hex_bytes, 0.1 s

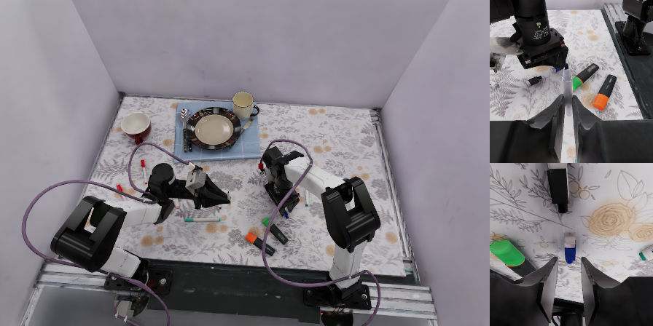R 151 916 377, 1 100 -3, 88 0 47, 24. L -43 791 362, 100 1 -9, -9 -2 -100, 8. Camera 943, 1 85 53, 100 -1 0

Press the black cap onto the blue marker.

8FB7E87D57FE8227FBB98800800800800800800FFF
